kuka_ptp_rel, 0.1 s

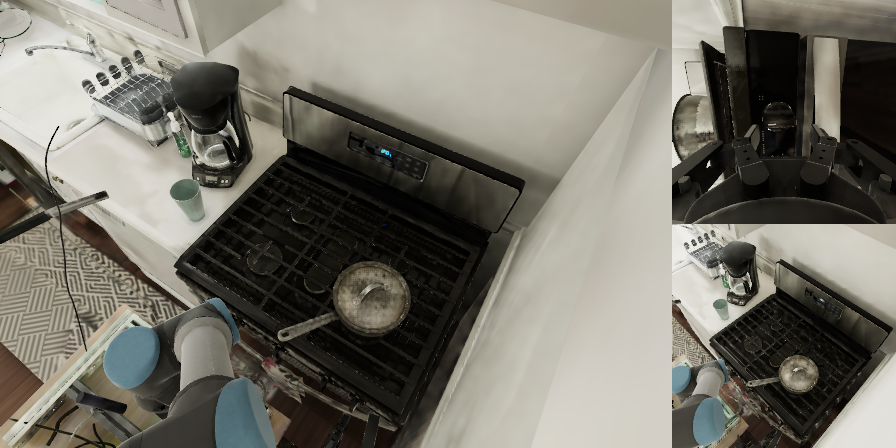R joints -298 -46 125 -106 -33 -67, 164 -419 -62, 97 5 -25, -25 -2 -97, 59. Camera 16 -482 1036, 49 31 -82, 54 -84 1

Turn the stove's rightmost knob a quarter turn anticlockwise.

GRIP(59.2)
